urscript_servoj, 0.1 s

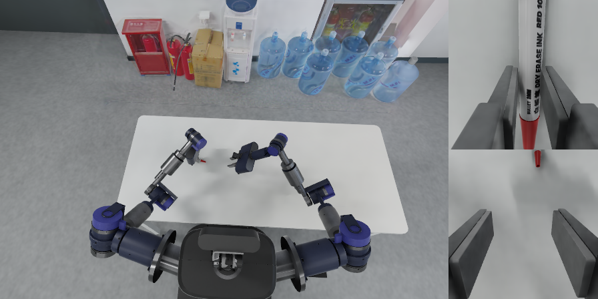R joints 142 -80 -111 -90 53 99 -21, 460 0 183, 13 60 -79, 97 -23 -1, 39. L joints 42 93 -65 -71 -19 113 -118, 542 213 29, 1 0 -100, 97 -26 1, 14. Camera -95 7 1405, 46 3 -89, 5 -100 0
servoj([2.4865, -1.3917, -1.9442, -1.5684, 0.9254, 1.7196, -0.3606]) # right
rq_move(146) # right
servoj([0.7392, 1.6268, -1.1406, -1.2327, -0.3286, 1.9795, -2.0662]) # left
rq_move(214) # left

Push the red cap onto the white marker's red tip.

servoj([2.4833, -1.3918, -1.9451, -1.5653, 0.9253, 1.7176, -0.3611]) # right
rq_move(145) # right
servoj([0.7408, 1.6262, -1.1415, -1.2298, -0.3299, 1.9751, -2.0637]) # left
rq_move(255) # left
